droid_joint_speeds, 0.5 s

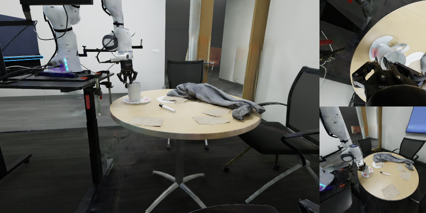R joints -5 30 5 -156 12 189 40, 366 -8 108, 3 2 -100, 81 58 4, 28. Camera 618 -1175 332, -4 95 -29, 100 4 0

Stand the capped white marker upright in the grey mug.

[0.04, -0.20, -0.03, -0.07, 0.01, -0.13, 0.01, 0.69]
